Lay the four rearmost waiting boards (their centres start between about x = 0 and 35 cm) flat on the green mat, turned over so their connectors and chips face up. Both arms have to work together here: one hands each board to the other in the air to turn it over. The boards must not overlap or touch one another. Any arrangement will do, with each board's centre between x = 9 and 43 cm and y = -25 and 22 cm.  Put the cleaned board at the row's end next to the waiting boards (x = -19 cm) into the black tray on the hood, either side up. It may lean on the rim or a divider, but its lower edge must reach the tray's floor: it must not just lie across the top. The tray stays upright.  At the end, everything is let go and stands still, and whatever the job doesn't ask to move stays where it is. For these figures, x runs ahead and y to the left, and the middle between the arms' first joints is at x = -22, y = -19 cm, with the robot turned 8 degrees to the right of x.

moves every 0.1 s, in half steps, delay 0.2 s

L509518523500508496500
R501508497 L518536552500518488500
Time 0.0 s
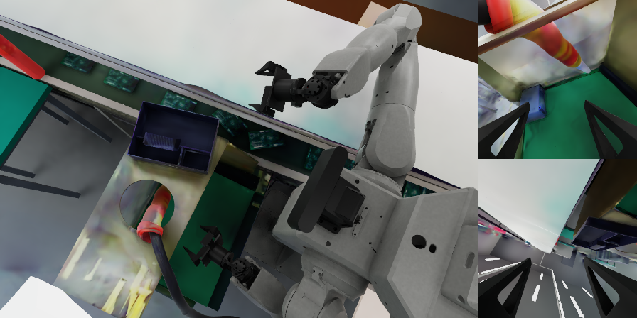C574 R512665351433563539477533408089e620666403 L459740246419535547557530576089e585750155

R501508497 L524544565498524485500
R501506497 L511530540498514492500
L513528539499514494500
L521538552498520489500
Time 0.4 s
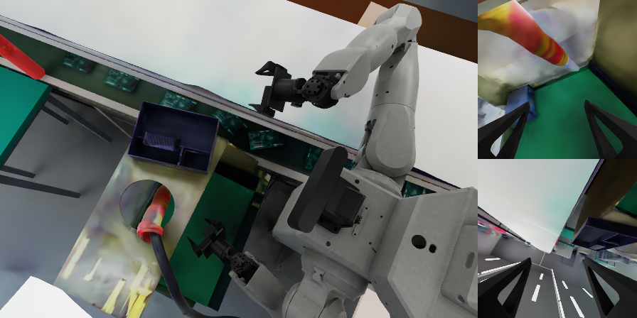C574 R512665351433563539477533408089e620666403 L462745254426540554566527570089e581751154

L528548565498524485500
L512528537498514492500
L514526536497516495500
L526538549497522490500
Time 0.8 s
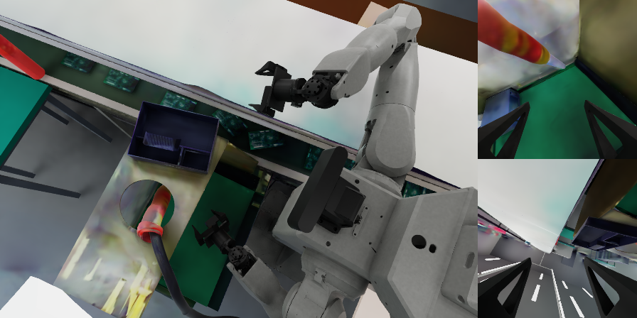C574 R512665351433563539477533408089e620666403 L466752264436545562576522562089e574753154

L529544555496524489500
L526540549494522490500
L529540550494524490500
L524534542495520491500
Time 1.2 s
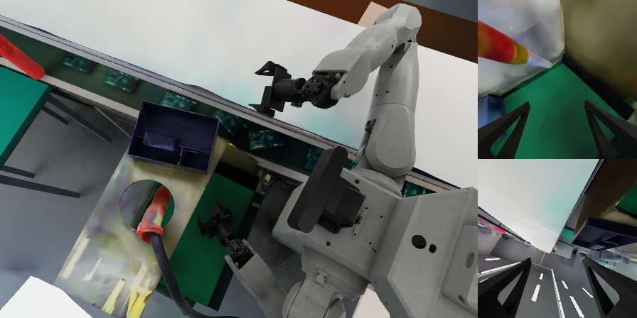C574 R512665351433563539477533408089e620666403 L471759273448551569584518550089e567755153

L524534537493522492500
L532540544492526491500
L524530533494520494500e463506503
L521530527493518495500
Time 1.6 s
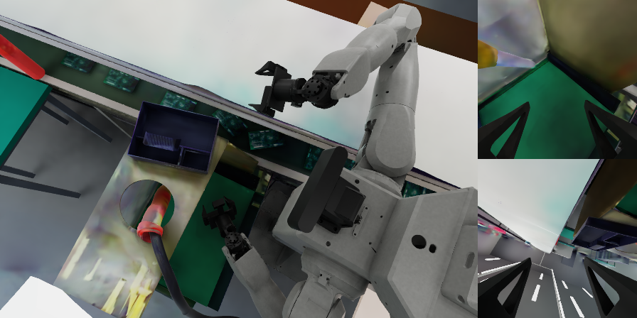C574 R512665351433563539477533408089e620666403 L477766282463556574592514536089e558757154

L533538534492522493500
L546544543491530492500
L535544533490528494500
L531542526488526495500
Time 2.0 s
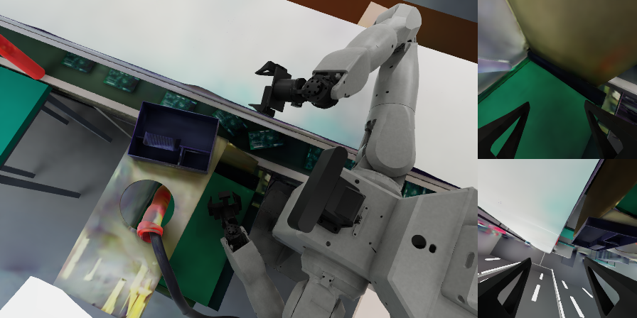C574 R512665351433563539477533408089e620666403 L485773289479561576598509520089e549758155

L535540524488526495500
L541540523489528497500
L538540517489528497500
L539540512489530497500
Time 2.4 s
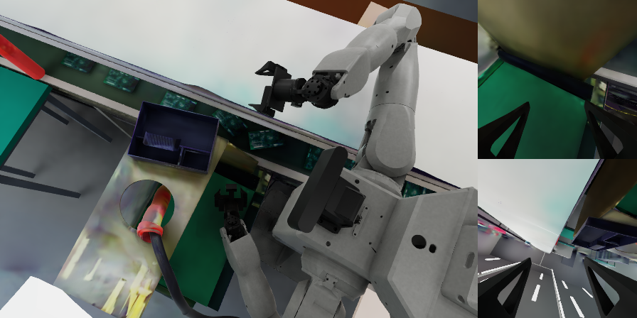C574 R512665351433563539477533408089e620666403 L493781296496567574600505500089e537759156

L540540509490530499500
L541540504489530502500
L545542502488532500500
L547540498490534499500
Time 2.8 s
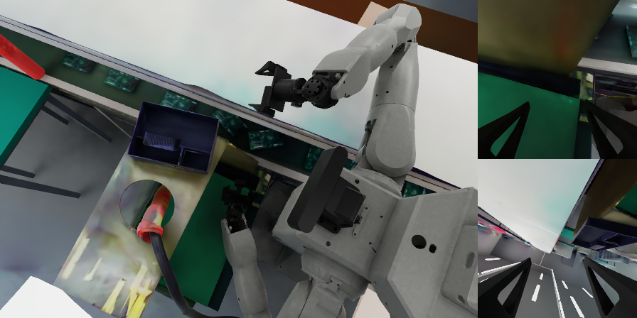C574 R512665351433563539477533408089e620666403 L504789299513572568598502479089e527758158

L546540496492534502500e461496513
L548542491493536504500e465496511
L556542488494538501500
L555540484495540503500
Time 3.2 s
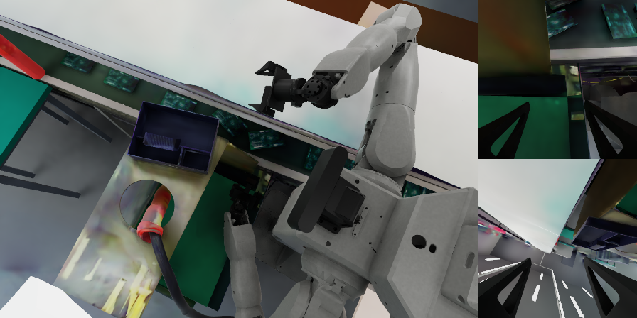C574 R512665351433563539477533408089e620666403 L515796299529576558590500456089e518757160

L542538485497538506500
L539534487500538507500
L540532489502538508500
L536530491507538508500
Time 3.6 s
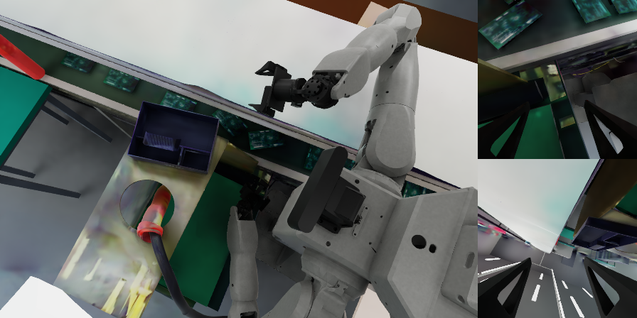C574 R512665351433563539477533408089e620666403 L528804297542578546574500432089e512756163

L534528494509538508500
L530526499510536510500
L528522505513534511500
L526516513518534511500
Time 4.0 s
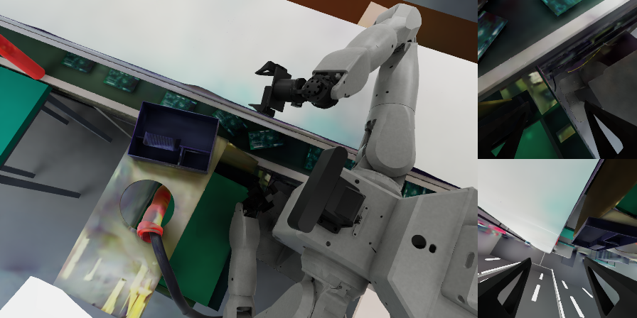C574 R512665351433563539477533408089e620666403 L536809295548579538553508415089e507756166

L525514515518532511500
L522510522520530511500
L521506527524530509500
L520502530524528509500
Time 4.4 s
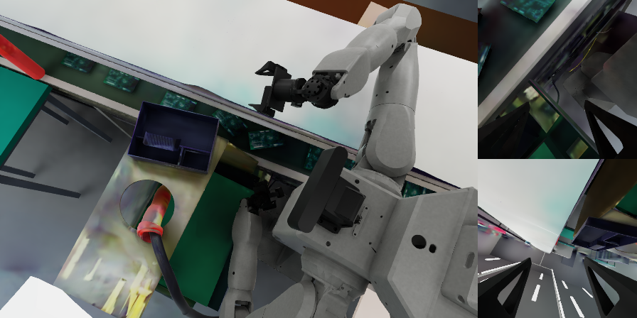C574 R512665351433563539477533408089e620666403 L542812298551578536530523407089e504756170

L516502532525526511500
L521496536528526509500e501508522
L524494537527526507500e502508524
L528492537529524506500
